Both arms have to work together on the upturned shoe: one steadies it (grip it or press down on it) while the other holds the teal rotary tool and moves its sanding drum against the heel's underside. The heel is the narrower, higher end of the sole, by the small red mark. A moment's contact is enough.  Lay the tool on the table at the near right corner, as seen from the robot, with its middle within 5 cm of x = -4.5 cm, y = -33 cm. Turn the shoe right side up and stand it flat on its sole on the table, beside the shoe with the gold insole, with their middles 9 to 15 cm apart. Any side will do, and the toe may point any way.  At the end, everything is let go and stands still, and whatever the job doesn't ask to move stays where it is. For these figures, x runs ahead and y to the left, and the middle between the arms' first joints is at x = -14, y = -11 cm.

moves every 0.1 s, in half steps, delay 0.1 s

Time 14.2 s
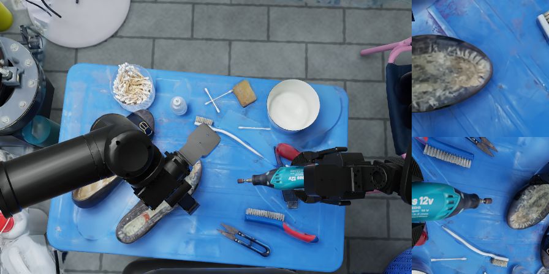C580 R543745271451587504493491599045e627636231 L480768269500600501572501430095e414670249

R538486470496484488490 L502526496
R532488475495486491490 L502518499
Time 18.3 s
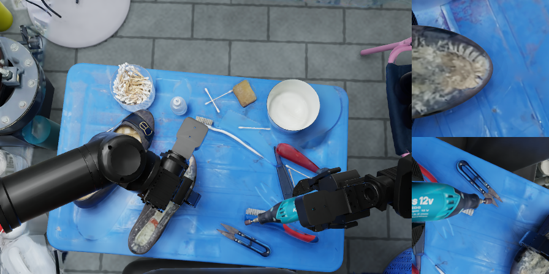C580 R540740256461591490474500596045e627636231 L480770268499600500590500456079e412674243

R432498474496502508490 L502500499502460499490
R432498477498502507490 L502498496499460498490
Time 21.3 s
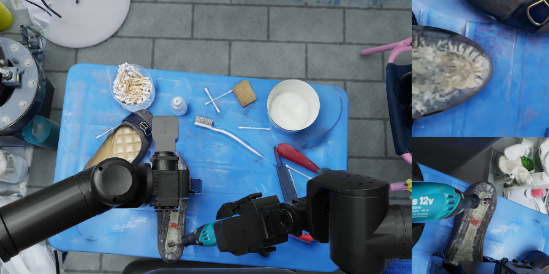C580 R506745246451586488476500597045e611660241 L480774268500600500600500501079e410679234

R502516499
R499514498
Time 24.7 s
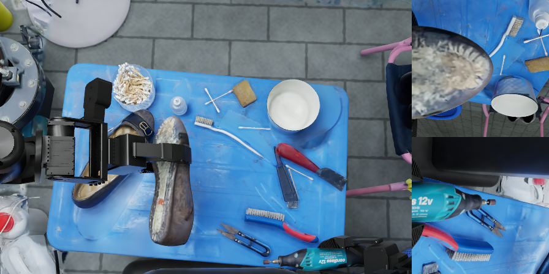C580 R556763232427568507494483598045e626644221 L487731278577564499564423509079e386661228

R503512500 L498492504501500492490
R500512500 L502488506500498487490
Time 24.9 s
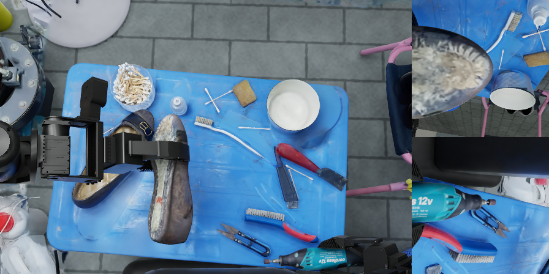C580 R556765232427568507494483598045e626646221 L487730279579561500561421510079e385661227

R500514500 L501486507499498488490
R500514500 L499488506500498490490
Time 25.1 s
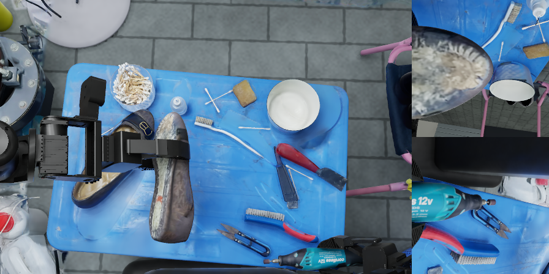C580 R556766232427568507494483598045e625647222 L488729279582557500557418510079e385661227

R500514500 L501486507499498488490
R500514500 L501488507499500488490
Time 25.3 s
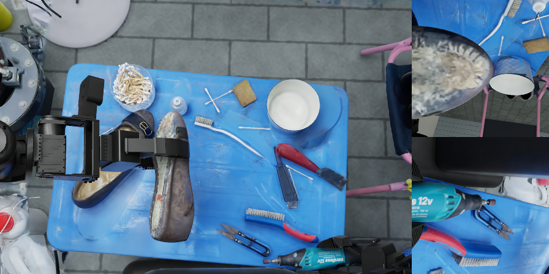C580 R556768232427568507494483598045e624648222 L488727280584554500553416510079e385661227

R502508499 L499494506499500493490
R503504500 L499498506
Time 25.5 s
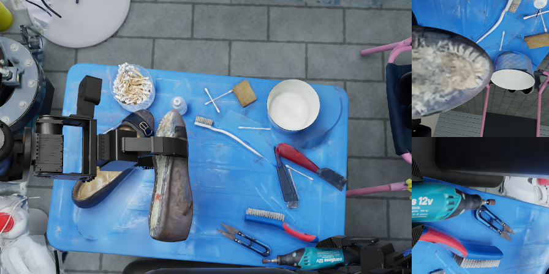C580 R556768232427567507494483598045e624650222 L488726280586551500550414511079e386661227

R503504500
R503504500
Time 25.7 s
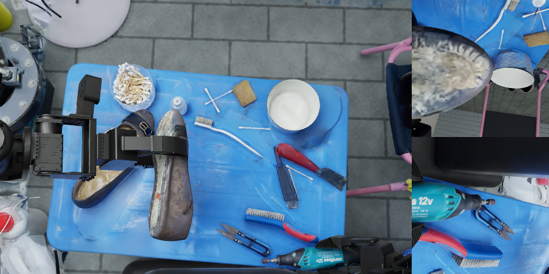C580 R555769232426567507494483598045e624650222 L488726281587550500550414511079e386661227

R503504500
R503504500
R503504500
R503504500
R503504500
R503504500
R503504500
R503504500
R503504500
R503504500
R506498501500502500540
R508494501498502501540
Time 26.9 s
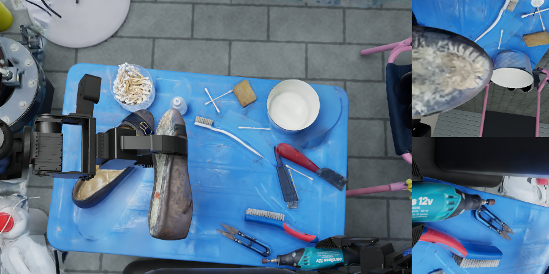C580 R555769232426567507494483598046e624650222 L488726281587550500550414511079e386661227

R520472500496504501540
R531454504493506501531
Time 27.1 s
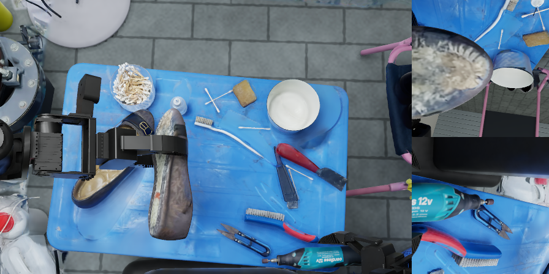C580 R556767232426567507495484599072e624649222 L488726281587550500550414511079e386661227

R536432505490506503516
R539420508490506503508
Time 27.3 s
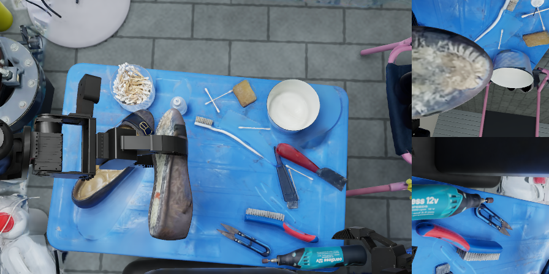C580 R560762231426567506497487599090e627643221 L488726281587550500550414511079e386661227

R526450508496504501500
R505482506
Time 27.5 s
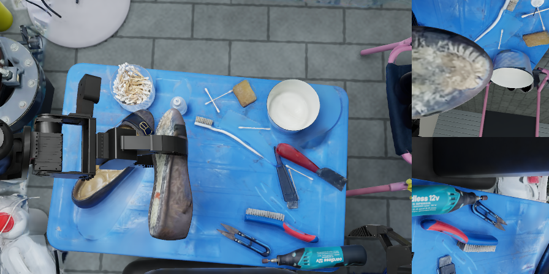C580 R564755232426567505499491600095e629638220 L488726281587550500550414511079e386661227

R495496504
R498498504
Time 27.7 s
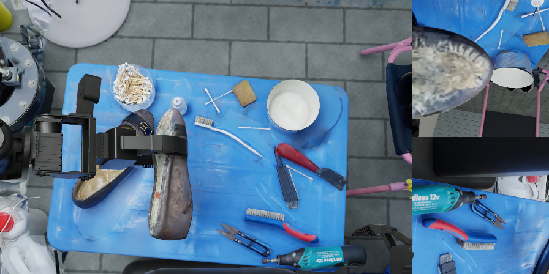C580 R564754232426567506499491600095e629636219 L488726281587550500550414511079e386661227

R498498504
R498498504
R498498504
hold
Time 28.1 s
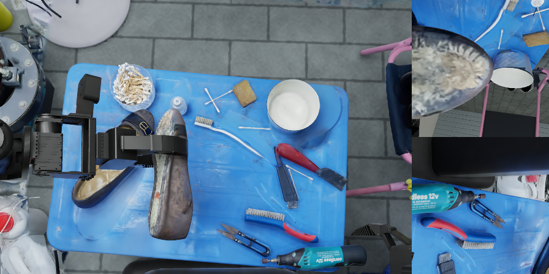C580 R564754232425566506499491600095e629636219 L488726281587550500550414511079e386661227

hold
hold
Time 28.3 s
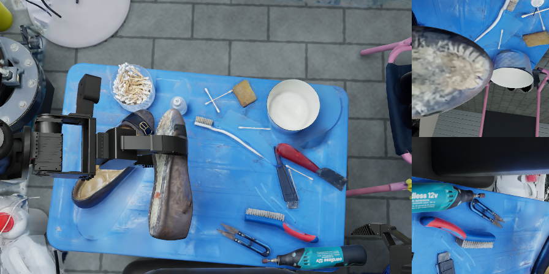C580 R564754232425566506499490600095e629636219 L488726281587550500550414511079e386661227

hold
R491490507493504501500 L502492503499498493490
R481480515487508503500 L505484506501498484490
R466466524479514506500 L505476509499498476490
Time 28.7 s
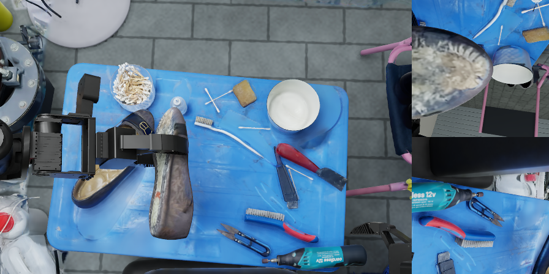C580 R563753233425566505501494600095e629635219 L489725281589546501546412511079e386661227

R458458528473516508500 L505470513497498467490
R452452533473518508500 L506470518497496464490
